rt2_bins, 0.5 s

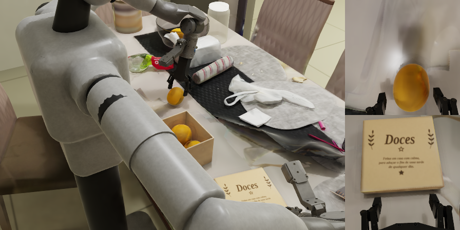R 337 -379 84, 17 68 -71, 97 -25 0, 72. L 415 256 66, -32 -12 -94, -33 94 -1, 72. Camera -147 -702 830, 38 68 -63, 87 -49 0

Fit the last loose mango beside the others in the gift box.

0 128 128 128 128 128 128 0 125 127 117 129 129 127 105
